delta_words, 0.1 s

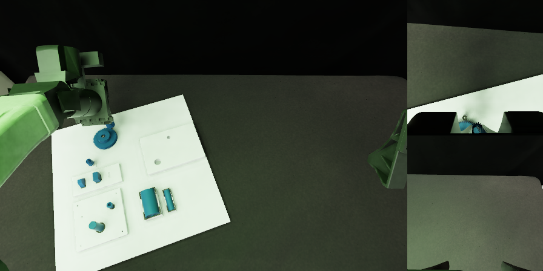R 286 335 132, 2 68 73, 100 -1 -2, 74. L -261 505 319, -5 81 58, 100 1 8, 12. Camera 567, -2 88 47, 100 2 0

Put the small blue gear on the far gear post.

R right 0 tipaway 0 L left 14 up 1 away 2 tipnear 1 ccw 2 close 12
